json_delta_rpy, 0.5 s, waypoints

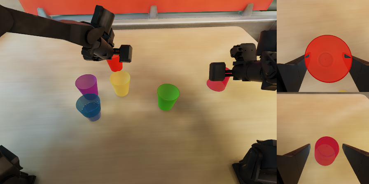R 338 -357 88, 75 -3 -66, -3 -100 2, 71. L 452 77 80, 60 -20 -77, -22 -97 8, 67. Camera -55 -1 465, 63 -3 -77, -5 -100 0

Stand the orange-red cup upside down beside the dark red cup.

{"right": {"position": {"x": -18.9, "y": 68.0, "z": 68.6}, "rotation": {"roll": 32.2, "pitch": 4.1, "yaw": -8.4}, "grip": 0.83}, "left": {"position": {"x": -50.2, "y": -87.9, "z": 65.6}, "rotation": {"roll": -32.6, "pitch": 14.6, "yaw": 2.5}, "grip": 0.71}}
